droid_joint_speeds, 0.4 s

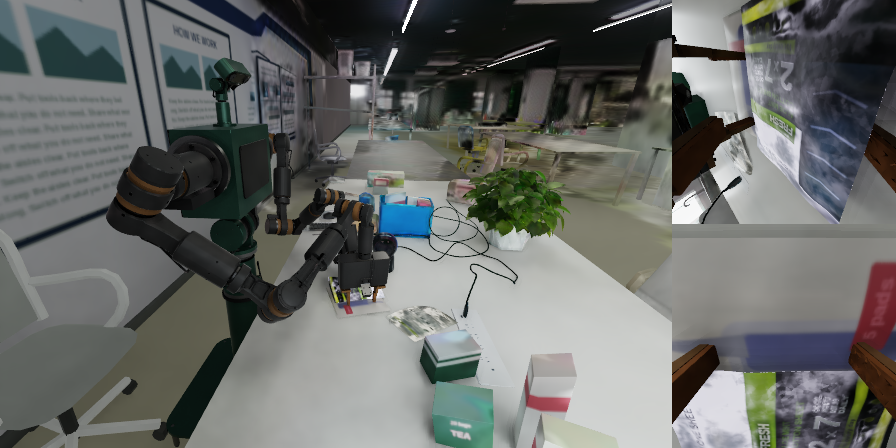R joints 144 -94 32 81 49 -108 -41, 424 -143 21, -3 8 -100, -96 -30 0, 72. L joints -93 -115 143 -106 -1 88 110, 392 -51 51, 21 -63 -75, -22 71 -66, 72. Camera 429 -985 567, -9 94 -34, 100 10 0

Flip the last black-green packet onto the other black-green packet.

[0.00, -0.01, -0.01, 0.00, -0.01, 0.00, 0.01, 0.00, 0.21, 0.09, -0.14, -0.23, -0.23, -0.41, 0.28, 0.00]
